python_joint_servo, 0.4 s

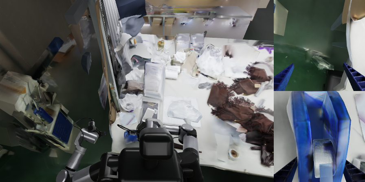R joints -62 -27 65 -104 -54 75 -99, 308 70 56, 8 38 -92, 99 4 10, 80. L joints 16 61 18 -129 54 82 56, 291 416 112, 36 7 -93, 21 -98 0, 102. Camera -122 44 1356, 57 2 -82, 0 -100 -3
right.servo_j([-1.086, -0.476, 1.133, -1.817, -0.936, 1.305, -1.727])
right.gripper.move(0.080)
left.servo_j([0.277, 1.070, 0.307, -2.256, 0.940, 1.431, 0.971])
left.gripper.move(0.102)

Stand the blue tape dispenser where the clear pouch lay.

right.servo_j([-1.066, -0.460, 1.136, -1.794, -0.913, 1.287, -1.735])
right.gripper.move(0.066)
left.gripper.move(0.103)
